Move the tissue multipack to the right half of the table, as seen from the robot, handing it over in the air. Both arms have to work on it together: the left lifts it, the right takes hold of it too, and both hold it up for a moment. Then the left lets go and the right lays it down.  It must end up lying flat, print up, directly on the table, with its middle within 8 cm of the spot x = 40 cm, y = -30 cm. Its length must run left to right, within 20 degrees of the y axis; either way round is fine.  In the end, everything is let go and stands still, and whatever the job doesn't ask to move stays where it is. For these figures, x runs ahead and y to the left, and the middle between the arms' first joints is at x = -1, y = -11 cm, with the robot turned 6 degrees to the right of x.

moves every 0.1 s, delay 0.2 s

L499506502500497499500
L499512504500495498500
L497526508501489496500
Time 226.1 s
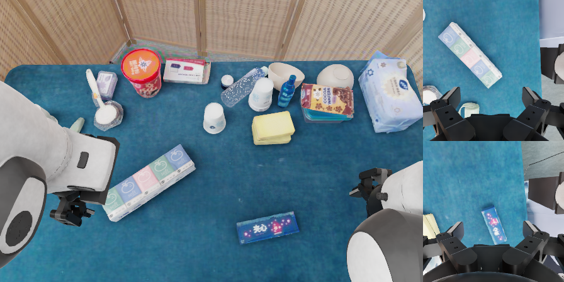C569 R564641265498600498487498401085e553554148 L444637279501600501487501401085e428554162

L496539512501484494500
L496540510501484494500
L495544510501482493500
L496546512501480493500
L496542511501482493500
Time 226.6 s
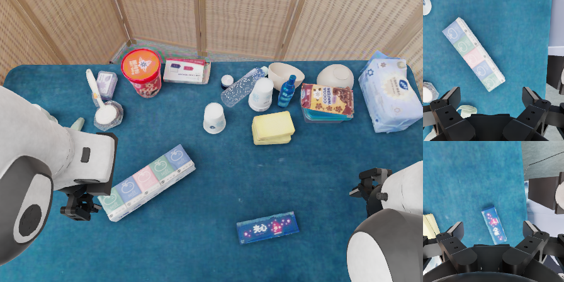C569 R564641265498600498487498401085e553554148 L443647283506600503502503400085e429552166

L495545510501481493500
L495547511501480493500
L496543509501481494500
L496546508501480493500
L496547508501479493500
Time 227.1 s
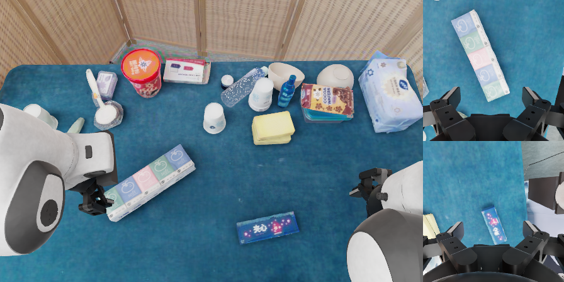C569 R564641265498600498487498401085e553554148 L442662287513599507524504403085e430549176

L496544507501481494500
L497546505500481494500
L499548505500480494500
L500545504500482494500
L500544502500487496500
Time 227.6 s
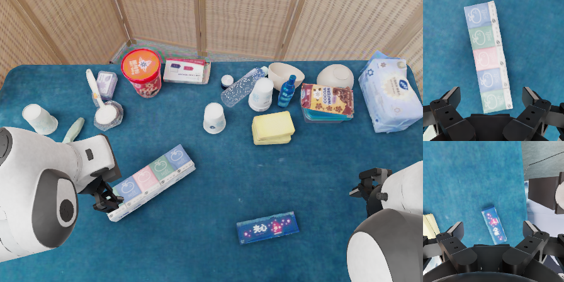C569 R564641265498600498487498401085e553554148 L440677290519597512546502411085e430547190

L499540501500493498500
L499536500500496499500
L498531500
L498525502
L498520503
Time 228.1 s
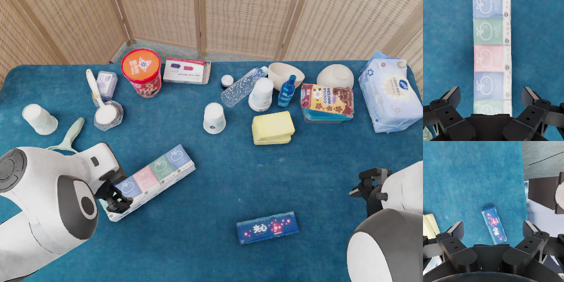C569 R564641265498600498487498401085e553554148 L441690290522596514557499418085e431547205

L498516504
L498514504
L498513503
L498513503
L499513502
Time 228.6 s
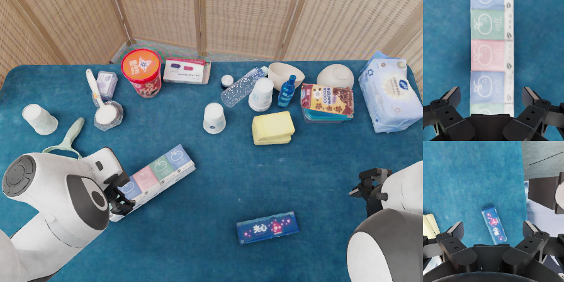C569 R564641265498600498487498401085e553554148 L441696291522596514557499418085e433548213

L499511502
L498508502
L498505502
L498503502
L499502502
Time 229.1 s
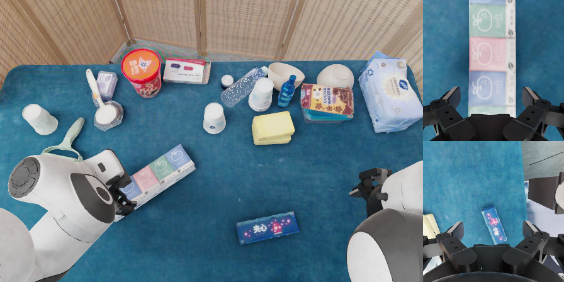C569 R564641265498600498487498401085e553554148 L441699291522597514557499418085e434548217

L499502502
L499502501
hold
hold
hold
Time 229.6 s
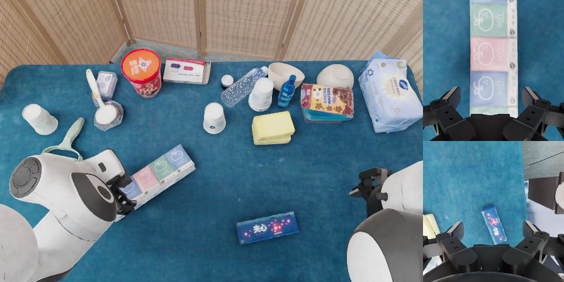C569 R564641265498600498487498401085e553554148 L441699291521597515557500418085e435549218

hold
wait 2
L502503499
L503507498
L503514498
L502520499
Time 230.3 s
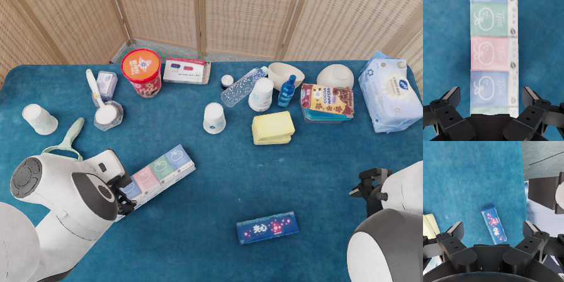C569 R564641265498600498487498401085e553554148 L441700291522596515557500418085e436549219

L501522500
L501522501
L502519502
L502516503
L502514503
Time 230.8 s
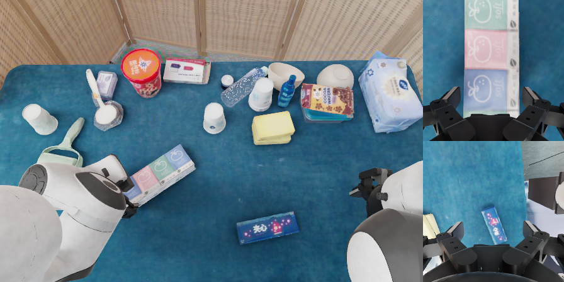C569 R564641265498600498487498401085e553554148 L441706290522596515557500418085e438551225

L501511503
L501508502
L501506501
L501504501
L501503501
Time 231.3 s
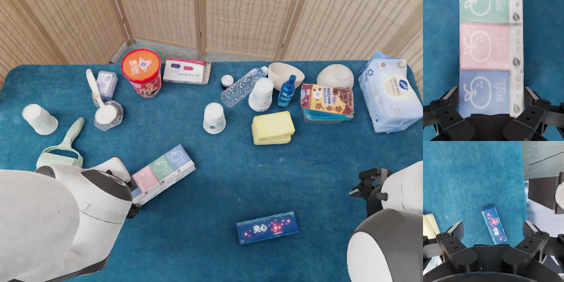C569 R564641265498600498487498401085e553554148 L441710290521597514557500418085e440554230

L500500501501499500460
L500497500501499500460
L500497500500500500460
L501497500500500499460
L501498499500500499460
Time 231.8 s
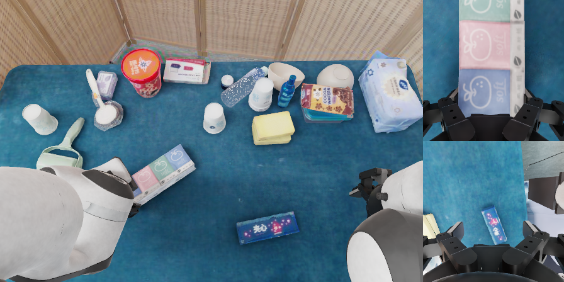C569 R564641265498600498487498401085e553554148 L441710291520597515557501418066e441554231

L501499498499500499460
L501499498499500499460
L501499498
L501499498
L501499498
R495502503 L501493497
R490504507500499501500 L501487497
R478508515501498503500 L501473496
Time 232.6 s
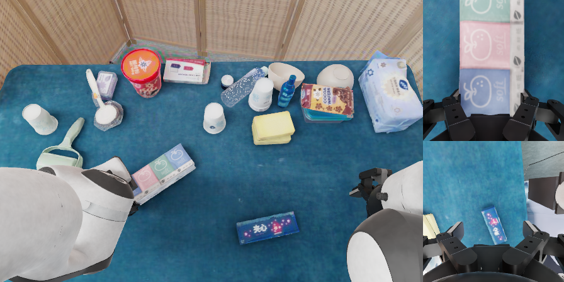C569 R564641265498600498487498401085e553554149 L441710291520597516557501418065e440553230

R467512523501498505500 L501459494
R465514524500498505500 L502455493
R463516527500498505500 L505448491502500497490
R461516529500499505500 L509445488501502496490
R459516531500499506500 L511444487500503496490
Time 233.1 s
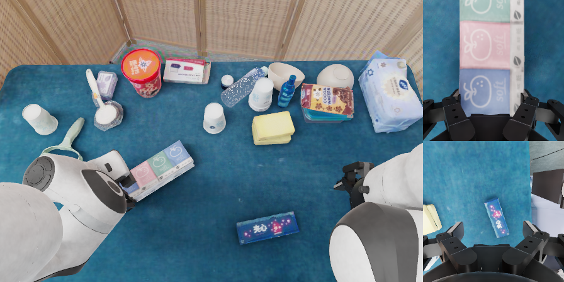C569 R556643270494600500490499400085e554552153 L440702293518597514556502417065e437550221

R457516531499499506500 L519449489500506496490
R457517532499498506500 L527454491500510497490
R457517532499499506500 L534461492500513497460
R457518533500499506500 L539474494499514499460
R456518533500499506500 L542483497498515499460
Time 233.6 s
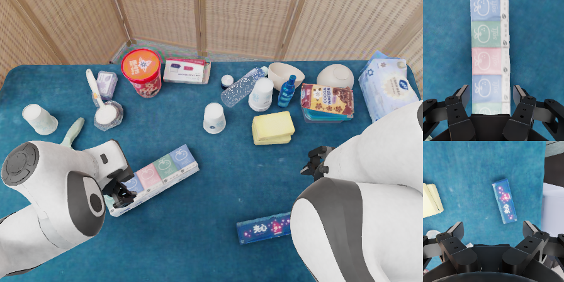C569 R542648279487599500494500400085e556548165 L447685293522597514546502411051e431546204

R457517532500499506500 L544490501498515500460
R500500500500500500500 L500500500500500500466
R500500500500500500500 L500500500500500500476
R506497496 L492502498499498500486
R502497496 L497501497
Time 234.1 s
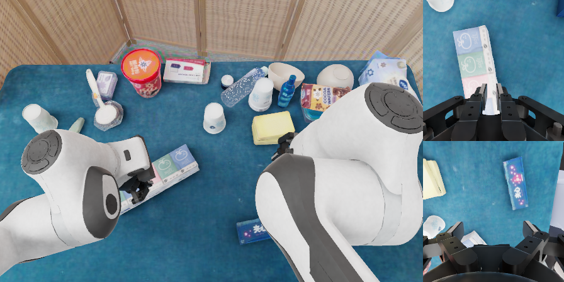C569 R533652286483598501496500400085e555547175 L457681294524596512536503407004e431546200

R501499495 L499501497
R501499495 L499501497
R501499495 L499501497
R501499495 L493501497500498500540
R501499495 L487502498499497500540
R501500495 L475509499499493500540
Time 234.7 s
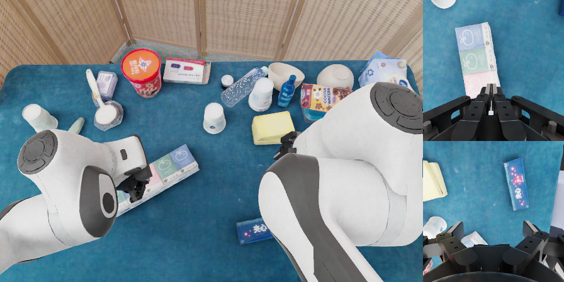C569 R533652286483598501495501400085e556547174 L456682294524596512536502407004e431546201

R501500495 L466516500499490500540
R501500496 L470516500499491500540
R501500498 L476522500499492501540
L484525500499493501540
L489526501500494501534
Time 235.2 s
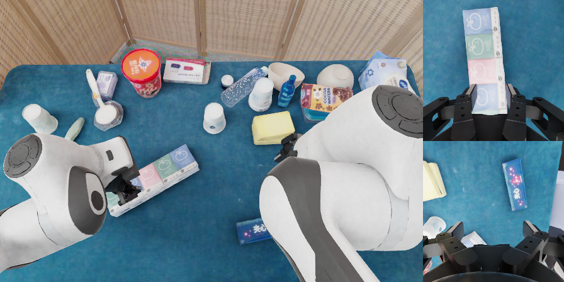C569 R533651285483598501496500400085e556547173 L447685293524596512545501411051e431546204

L491525501500495501525
L494521502500496501516
L496517503500497501507
L498513505
L499511506
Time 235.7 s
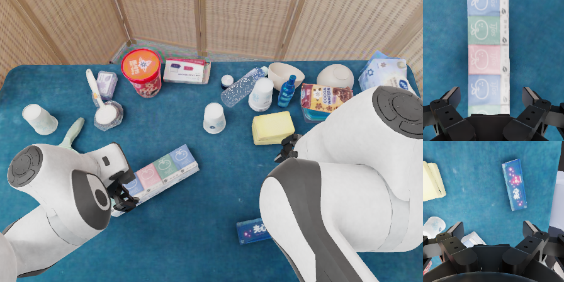C569 R534651285483599501496500400085e556547173 L444694292522597513551500414085e433547211

L499510507
L499510507
L499510506
L500507506
L500505506
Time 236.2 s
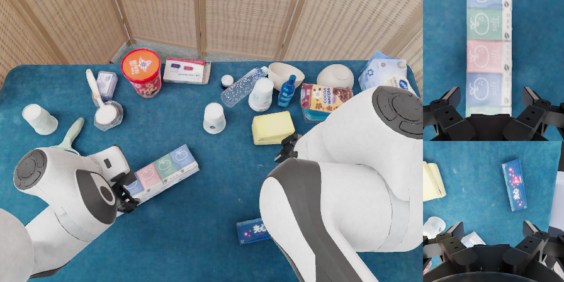C569 R534651285483599501496500400085e556547173 L444697292522597513552499414085e435548216

L500502506
L501500506
L501500505
L501500505
L500500504
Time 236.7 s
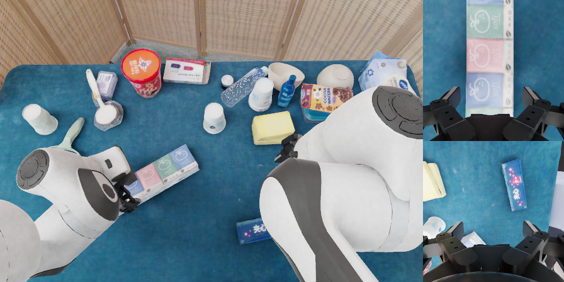C569 R534651285483599501496500400085e556547173 L444698293522597513551500414085e435549218

L500501502
hold
hold
hold
hold
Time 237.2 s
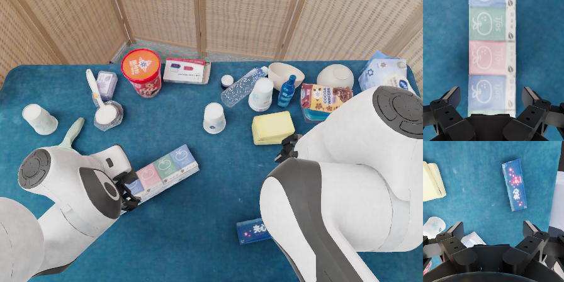C569 R534651285483599501496500400085e556547173 L444699294522597514551501414085e436549219

hold
L500503501
L501508502500501499500
L501515502
L501521502
L501524501
L502523501
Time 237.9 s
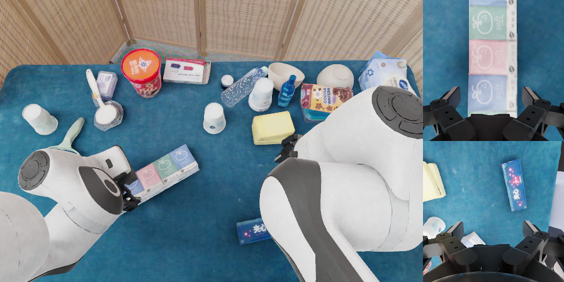C569 R534652285483599501496500400085e556547173 L443701294523596514551500414085e437550222

L502520502
L502516503
L501513503
L501511503
L501508502
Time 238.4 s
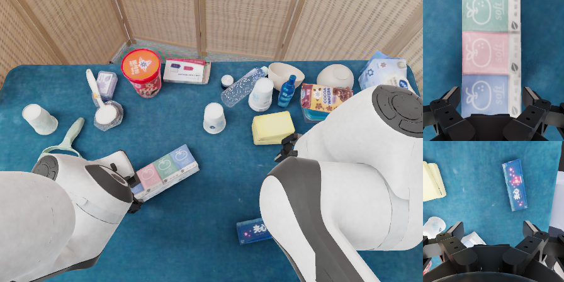C569 R534652285483599501496500400085e556547173 L444708294522597513551500414085e440553229

L501507501
L500504501
L500503501
L500499501500499499460
L499497500500499499460
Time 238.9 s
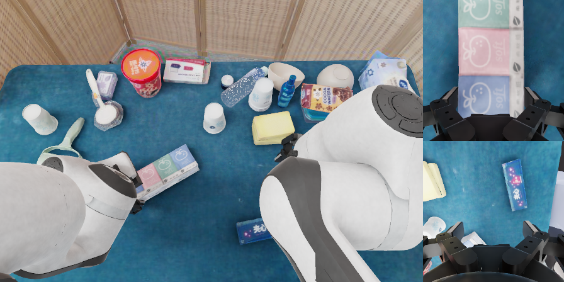C569 R534652285483599501496500400085e556547173 L444710294522597513551500414085e441555232

L500496500500499499460
L500496500500500499460
L500498498500500499460
L500499498499500499460
L500499498499500499460
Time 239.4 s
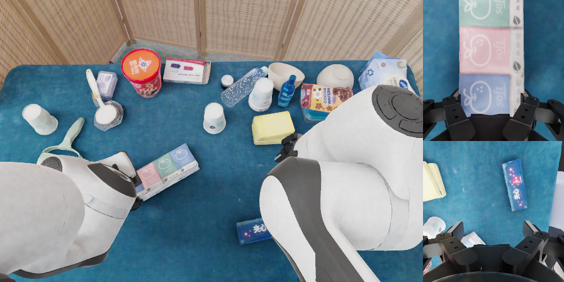C569 R534652285483599501496500400085e556547173 L443710294522597514551501414065e441555232

L500499498
L501499498
L501499498
L501499498
L501499497
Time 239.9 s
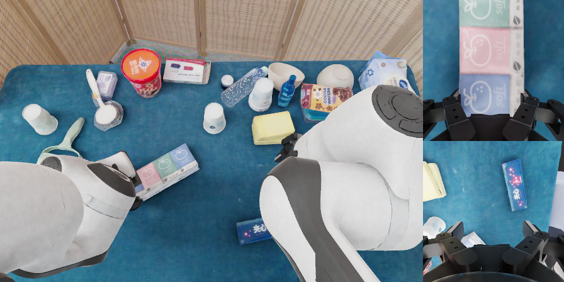C569 R534652285483599501496500400085e556547173 L443710294522597514551501414065e440555232

L501499497
L501499497
L502499497
L502499497
L502499498
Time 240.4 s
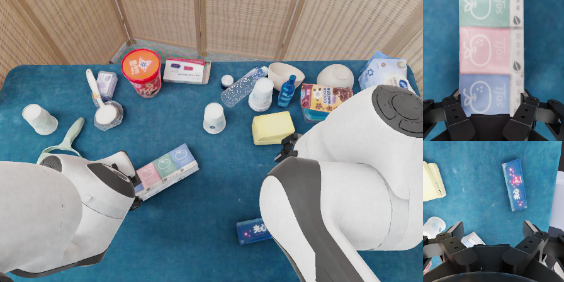C569 R534652285483599501496500400085e556547173 L443710294522597513551500414065e440554232

L502499498
L502499499
hold
hold
hold
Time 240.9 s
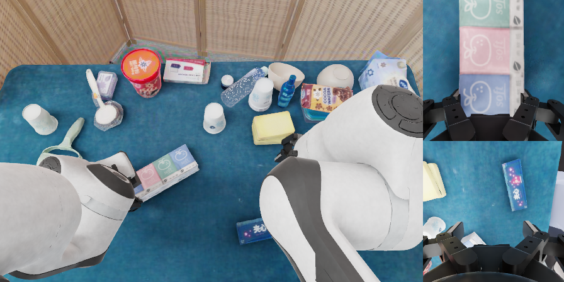C569 R534652285483599501496500400085e556547173 L443710293522597513551500414065e440554232

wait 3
L500499502
L500499502
R498501502 L500493501
R495502504 L500487501
R490504508500500501500 L499473500
R484506512500499502500 L498460498
R482507513 L499460497
R478508516 L502454495502500499490
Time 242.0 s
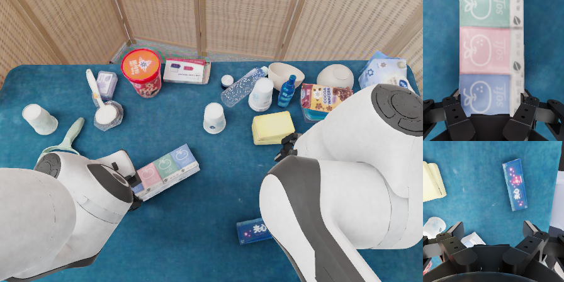C569 R533652286483599501496500400085e555547175 L443706294522597511550499413065e438552227

R474509518501499504500 L505451494502502499490
R474509519502500504500 L506453494502502499490
R472510520502500505500 L515455497502506499490
R472511521502500504500 L522458500502510499490
R473511519502500504500 L526464502502512499490
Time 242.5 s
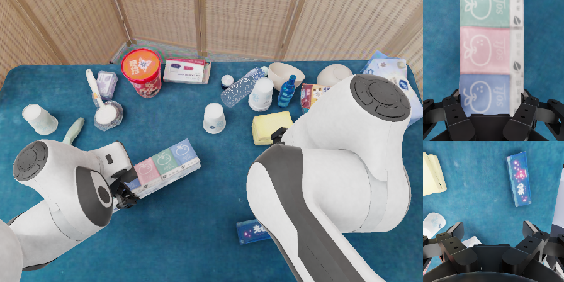C569 R528654290482598499497499400085e555546181 L446691293523597510547499412065e433547210

R473512519502500504500 L534474506502513499490
R473514519501500505500 L539483510502514499490
R475513519501500505500 L541490513502514500490
R476516518502500505500 L545494515501515500490
R477518518502500505500 L548498517501516500490
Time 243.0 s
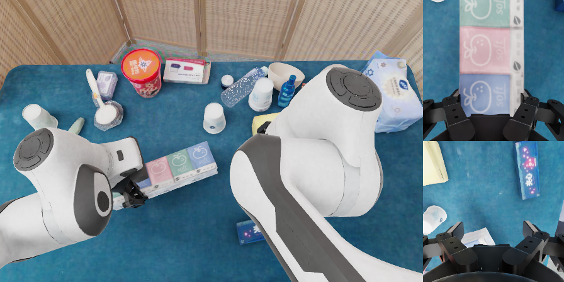C569 R521658294479598499498498400085e554546188 L458682292525597508532499405065e431546201

R478519516502499504500 L546500519501516500490
R480520514502499504500 L544503520500516500490
R483520513502499504500 L540504520500515500490
R485518511503499504500 L536504519500513500490
R487516510503498504500 L531504518501512500490
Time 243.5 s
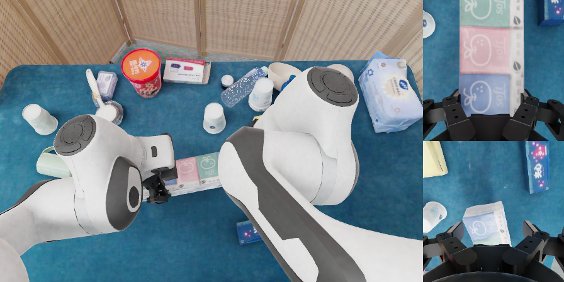C569 R517664298477597498497498400085e552547196 L473680294526597503516499401065e434547205

R488513508503498503500 L526504516501510499490
R489510507503498503500 L522504515501509499490
R490508507503498503500 L519503514500507499490
R491507506503498503500 L517503513500507499490
R491507506503498503500 L517503512500506499490
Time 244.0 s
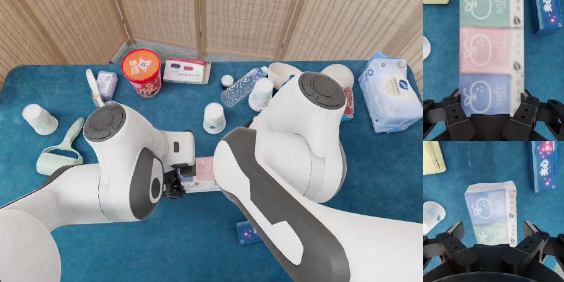C569 R515668299476597498497497400085e552548200 L481680296526597501506500400065e437547209

R491507506503499503500 L516503512501506499490
R491508505503499503500 L516503512501506499490
R491507505503499502500 L515503511501506499490
R492505505503498502500 L512503511501505499490
R492504505503498502500 L509503510500504499490
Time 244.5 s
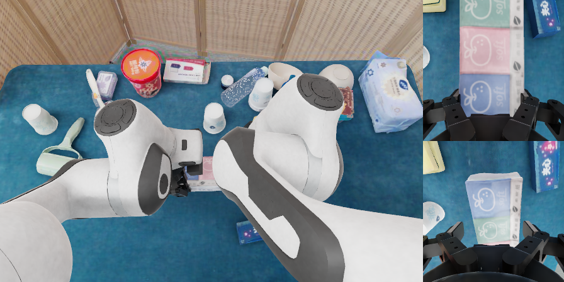C569 R515670300476597498497497400085e551548201 L485680297526597500501499400066e438548211

R492503505503498502500 L507503510
R492502505504498502500 L507502510
R493502505504498502500 L506502510
R493502503503499502500 L505502509
R496502501 L504503506
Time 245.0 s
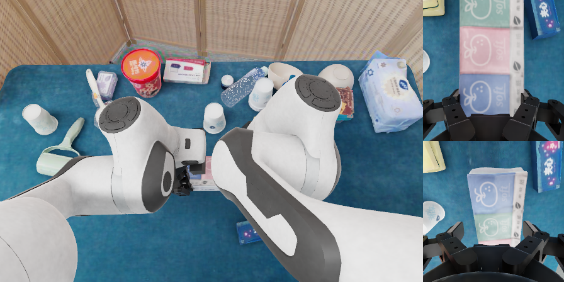C569 R514670301475597499498499400085e551548202 L486680298526597499499500400066e439548213

R499502499 L502502503
R501501498
R501500498
R501500498 L500498499
R501499498 L500498499
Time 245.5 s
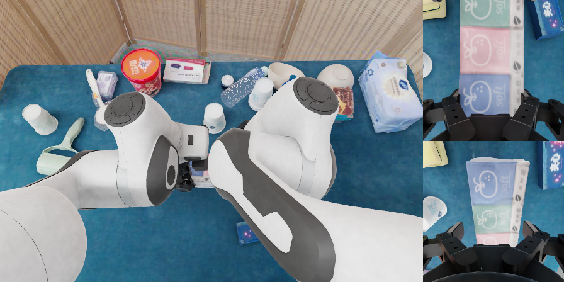C569 R513671301474597500499500400085e551549203 L487681300526597499497499400066e440549215

R501499498 L500498499
R501499499 L500498499
R501498499 L500498499
R501498499 L500498499
R501498499 L500498498
